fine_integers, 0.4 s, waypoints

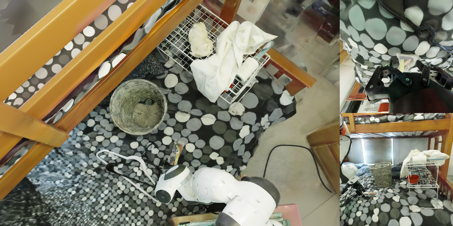R 391 282 34, 45 -19 -87, 38 92 0, 81. Camera 310 311 1411, 25 -2 -97, -8 -100 0
39088,28216,3351,5169,25889,-1399,8144

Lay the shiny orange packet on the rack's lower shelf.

39400,28315,2703,5043,25740,-1348,4196
